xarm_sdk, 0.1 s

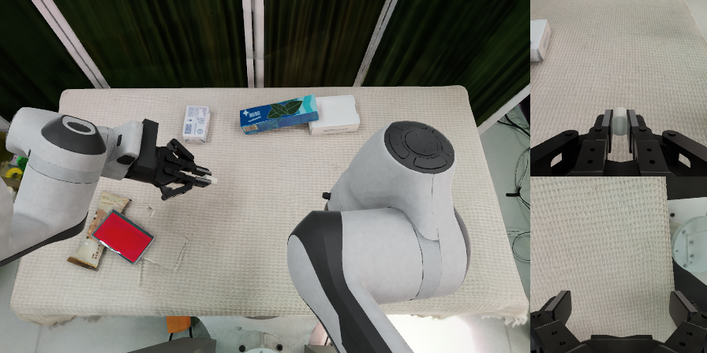R 313 -112 230, -7 10 -99, -99 12 8, 85. L 434 142 175, 4 -79 -61, -100 -8 3, 13. Camera 172 -2 859, 37 2 -93, 6 -100 1
right.set_servo_cartesian([312.6, -111.9, 230.3, 175.2, 5.2, -97.6])
right.set_gripper_position(849)
left.set_servo_cartesian([434.3, 142.5, 174.8, 177.1, -52.1, -83.3])
left.set_gripper_position(128)

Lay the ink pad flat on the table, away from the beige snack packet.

right.set_servo_cartesian([319.8, -74.7, 215.3, 174.7, 6.3, -99.8])
left.set_servo_cartesian([449.9, 179.5, 178.2, 180.0, -59.0, -86.6])
left.set_gripper_position(27)
